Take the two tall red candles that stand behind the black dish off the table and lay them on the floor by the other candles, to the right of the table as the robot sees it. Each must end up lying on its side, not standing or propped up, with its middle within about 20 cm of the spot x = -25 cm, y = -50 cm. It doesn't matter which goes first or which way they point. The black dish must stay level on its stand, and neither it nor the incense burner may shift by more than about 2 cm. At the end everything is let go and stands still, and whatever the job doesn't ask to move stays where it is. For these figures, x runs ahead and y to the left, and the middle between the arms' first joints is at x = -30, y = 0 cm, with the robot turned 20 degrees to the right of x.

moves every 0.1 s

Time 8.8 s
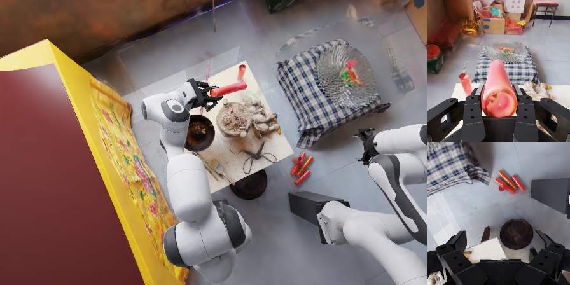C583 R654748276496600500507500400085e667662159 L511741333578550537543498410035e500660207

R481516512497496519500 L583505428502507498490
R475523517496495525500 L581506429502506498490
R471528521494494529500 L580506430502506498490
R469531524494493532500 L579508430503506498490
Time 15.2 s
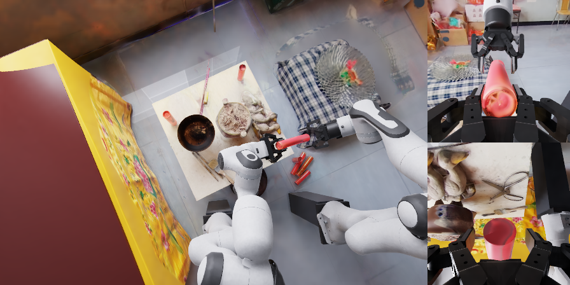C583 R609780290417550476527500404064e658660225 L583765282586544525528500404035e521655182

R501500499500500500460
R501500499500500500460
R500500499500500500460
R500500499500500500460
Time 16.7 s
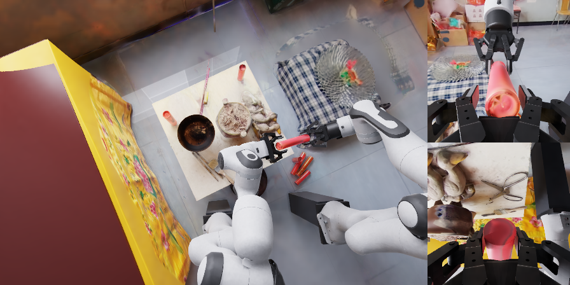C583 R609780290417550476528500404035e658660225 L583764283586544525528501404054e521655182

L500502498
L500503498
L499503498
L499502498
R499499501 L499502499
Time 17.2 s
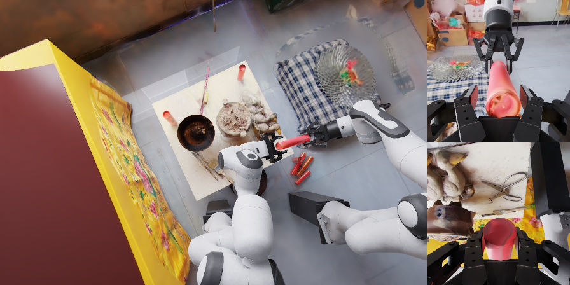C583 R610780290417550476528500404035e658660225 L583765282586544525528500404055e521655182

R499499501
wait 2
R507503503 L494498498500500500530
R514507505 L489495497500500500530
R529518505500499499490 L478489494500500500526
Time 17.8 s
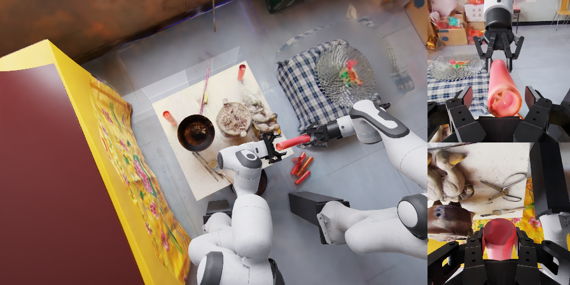C583 R610781290417550475529500404035e658660226 L582765282587544524527500404073e521655182

R543529506500498499490 L468483492500500500517
R556546501501496497490 L454477491500499502507
R563559495502493496490 L444473491499499504500
R565568489503490495490 L439474496498498508500
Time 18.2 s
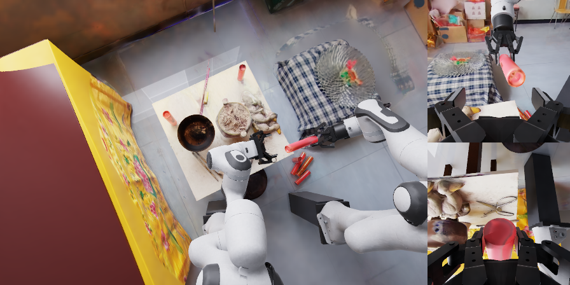C583 R625791289420554473533502406035e658664233 L569762281586546523527499404085e521655177

R564572485503488495490 L437477500497497510500
R562573484503488494490 L438483507496497513500
R562573485503488494490 L440487512495497515500
R563574485504487493490 L441490518494497517500
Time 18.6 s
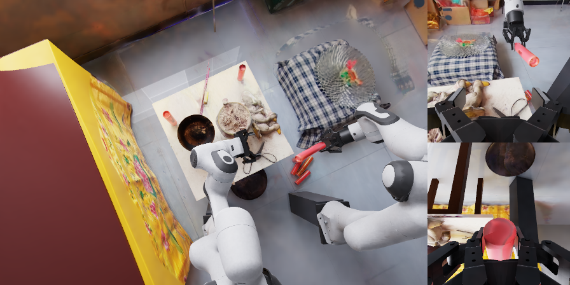C583 R643810283426559466543503410035e658673247 L550759282578559523529498404085e522655171

R565575486504487492490 L442491524494497517500
R565576485504487492490 L442492528494497517500
R565576485504487492490 L441494530495496518500
R565576484504487493490 L441496532495496518500
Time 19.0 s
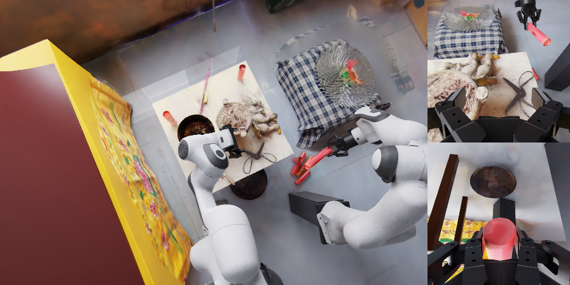C583 R659827279434565461553503415035e659683258 L534757286567572520531497405085e522655172

R565576484504487493490 L441497534494496518500
R565577483504487493490 L441498535494497518500
R564577483504487493490 L440498536494497518500
R563578483505487493490 L440498537495496517500
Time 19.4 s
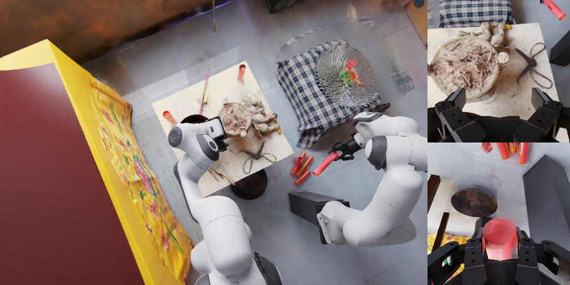C583 R680849273445571456564503423035e665700268 L513757292549586515535497406085e519654179

R562579483505487492490 L441497537495496517500
R559582484506488492490 L441497537495496517500
R556585485506488491490 L441497537495497518500
R550589487507489491490 L442497538495497518500
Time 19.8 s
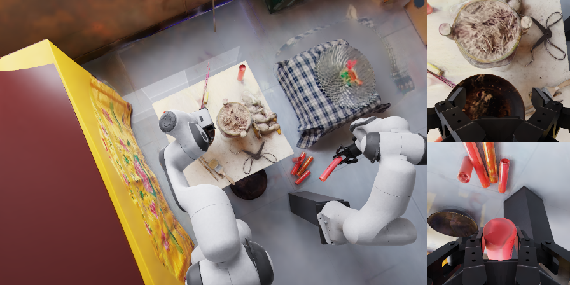C583 R696869268456578455573502431035e671716274 L494757298532594509538496408085e514655187

R546592489508490490490 L442497539495497518500
R539596491510492490490 L443497540496496517500
R534598493511494489490 L443498541496496517500
R527600496513496489490 L443501540497497515500
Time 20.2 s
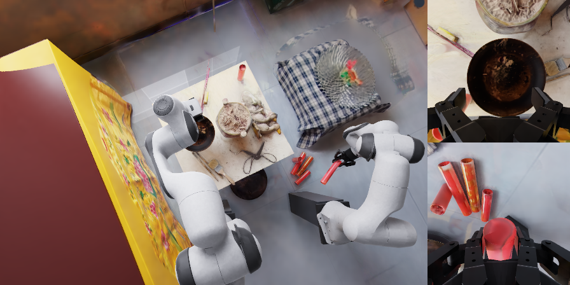C583 R707894264467585458579500439035e678735275 L475757305514599503541497409085e507656196

R523602498514497488490 L443504540497497514500
R517596500514498488490 L443510538498498511500
R514590502514499489490 L443515536498498508500
R512577503513500490490 L450517533500499505500
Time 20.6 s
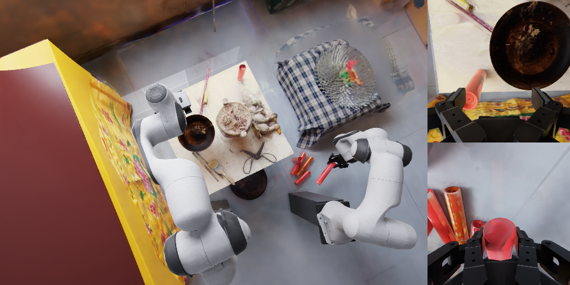C583 R710916263476591466581500441035e683753272 L460760310503600499543498410085e499659204

R512567505512500491490 L456518530
R512553505510501492490 L468514527
R512543506509501493490e532536472 L476510524
R510532505507502494490e544523471 L485504522
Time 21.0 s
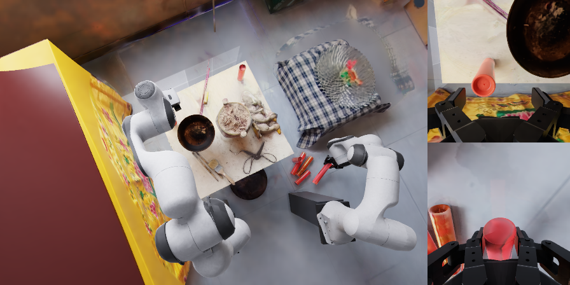C583 R711933263482595473583500444035e688767266 L447767314502600497545497411085e492663211

R509524505506502495490e557514467 L491500519503501501500
R509515505505505497490 L495497517503502501500
R509508505505505497490 L497496515503502501500
R506505505504505497490 L499495514503502501500
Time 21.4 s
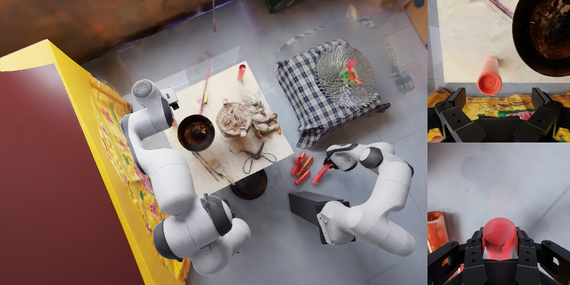C583 R713937262483596476583500444035e700770260 L446768315502600498545497411085e490664213

R502504507503504497490 L499495513502502501500
R499503507503503497490 L499496512502502501500
R498503507503503498490e496503501 L500497511502502501500
R500503503502502498490e496503501 L501498508
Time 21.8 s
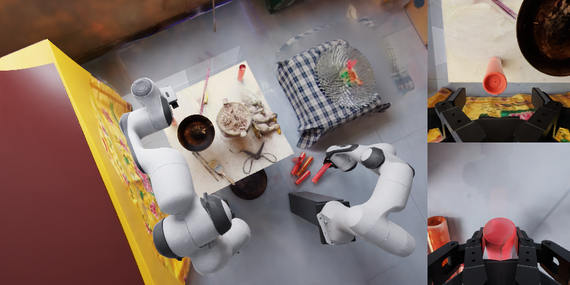C583 R713937264484596478582500443035e701770259 L445766317501600499545498411085e490665213

R501502500 L502500505
R502502499 L501500502
R501502498
R500502497
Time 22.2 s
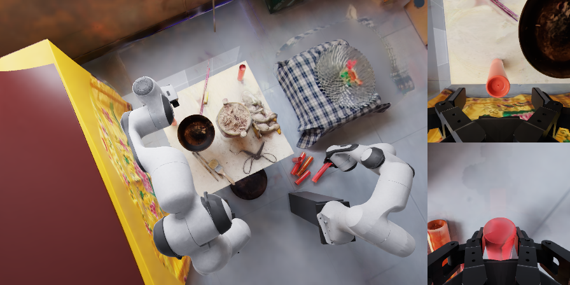C583 R714937265485597479581500441035e701770259 L446766318501600499544499410085e490665214

R499503496
R498503496
R497503496e496502501
R497503495e496502501
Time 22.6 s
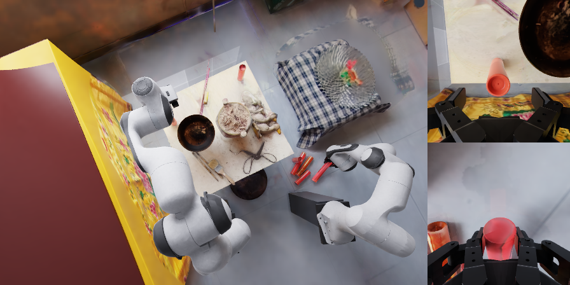C583 R714937266485597480581500441035e701770259 L445766318501600500544499410085e490665214

R497503494
R496503494
R496503493
R496503493e496502501
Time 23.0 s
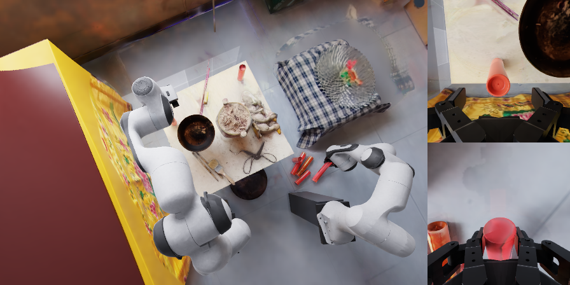C583 R714937266486597480581500442035e701770259 L445766318501600500544499410085e490665214

R496503493e496502501
R497503493e496502501
R497503493
R497503493
R497503493e496502501
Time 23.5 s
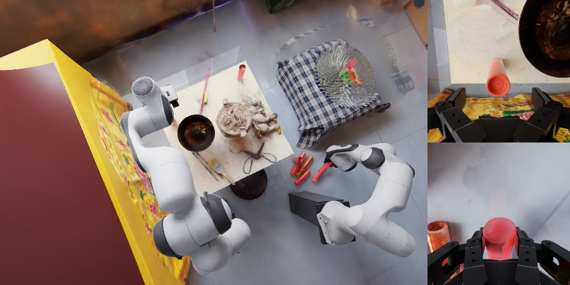C583 R714937266486597479581500442035e701770259 L445766318501600500544499410085e490665214

R497503494e496502501
R496502494e495502502
R496502495e495502502
R496502496
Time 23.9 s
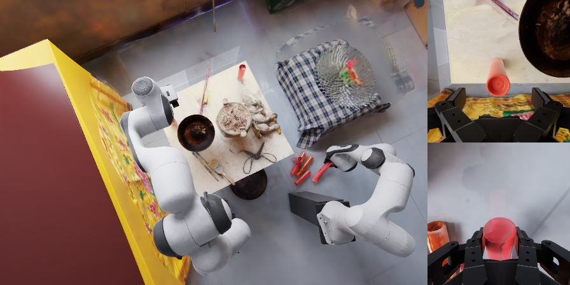C583 R714938265485597479581500441035e702770258 L445766318501600500544499410085e490665214

R496502497
R496501497
R496501497500499501530 L501505500
R497501497500500501530 L500511500
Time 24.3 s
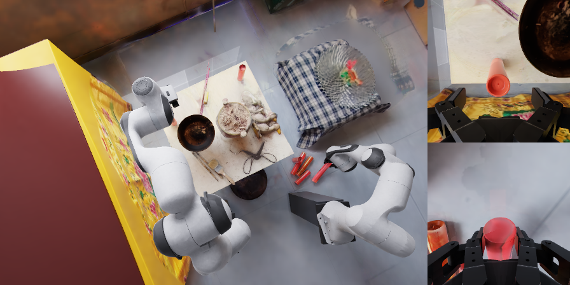C583 R714938265485597479581500441035e702770258 L445766318501600500544499410085e490665214

R497501498500500501530 L500526501
R498500499500500501522 L500540502
R499500500500500500513 L499543502500500500494
L498541503499500500494
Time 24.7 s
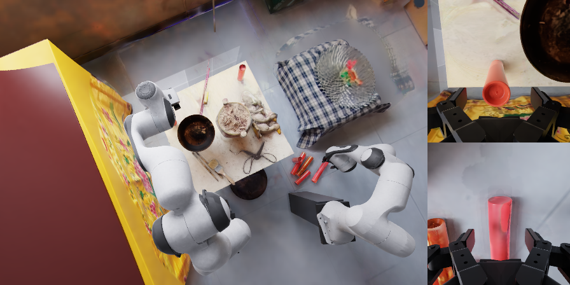C583 R713938264485597479582500442065e701770258 L446773318501600500543500410082e489666215

L498532503499499500494
L497523504
L497515504500499501495
L497510503
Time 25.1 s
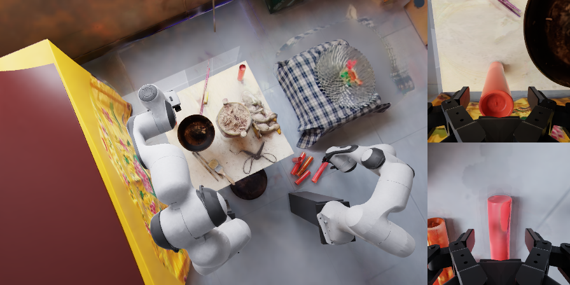C583 R713938264485596479581500442065e702770258 L446781318501600500543499410074e487668218

R501499501 L498507503500499501495
R501499502 L498506503
R501499502 L498506502500498501460
R501499502 L498506502500498501460
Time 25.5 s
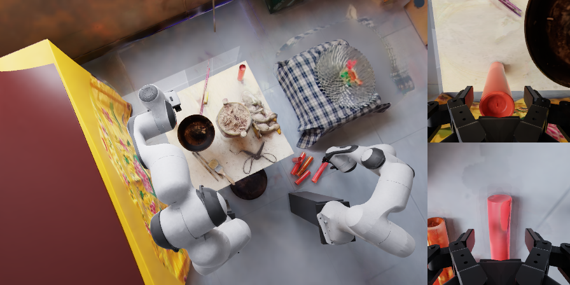C583 R713938263485596478581500441065e702770258 L446781318501600500543500410061e487668218

R502499502 L498506502500498501460
R502499502 L498505502499499500460
R502499502 L499504502499499500460
R502499502 L499502502499499500464
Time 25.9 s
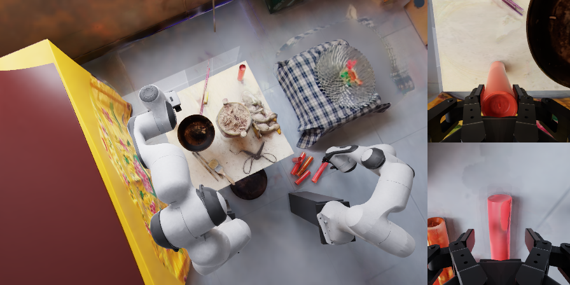C583 R713938263485596478581500441065e702770258 L445782318500600500543500410037e487668218

R502499502 L499502502499499500464
R502499502 L499502501499500500464
R502499502 L499502501
R502499502 L499502501
R502499502 L499502501
R502499502 L499502501
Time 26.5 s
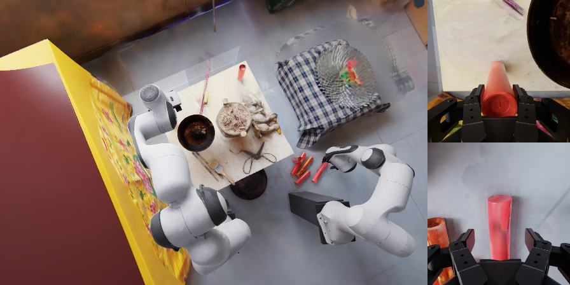C583 R713938264485597479581500441065e702770258 L446782318500600500544500410037e487668218

R501492503499500501520 L499494501
R501484503499500501520 L499486501
R501467507497500502516 L499468501
R505450517497500503507 L499450501
